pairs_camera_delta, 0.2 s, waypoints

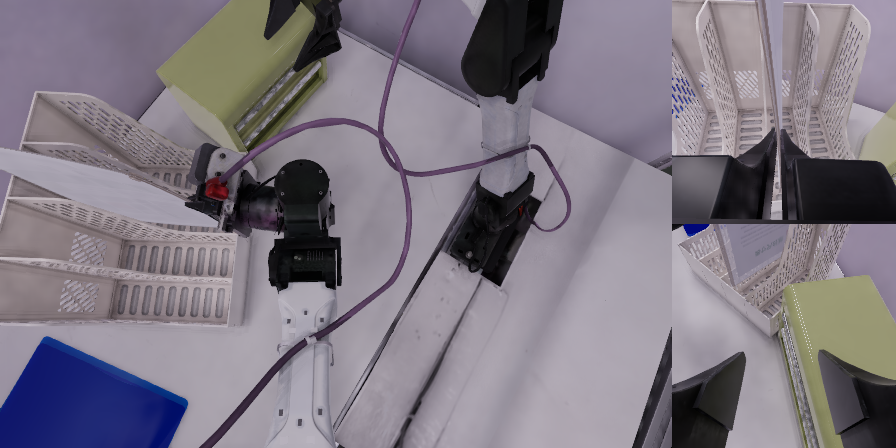R -81 -275 563, -74 66 11, -65 -75 9, 68. L -201 -30 510, -99 -15 6, 16 -97 19, 3. Camera 736, -1 -25 -97

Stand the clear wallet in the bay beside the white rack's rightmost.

R: rotation rx=+0.1 ry=+0.0 rz=+0.0 | L: position x=+2 y=+11 z=+21 rotation rx=-0.4 ry=+0.1 rz=-1.0 grip=-3
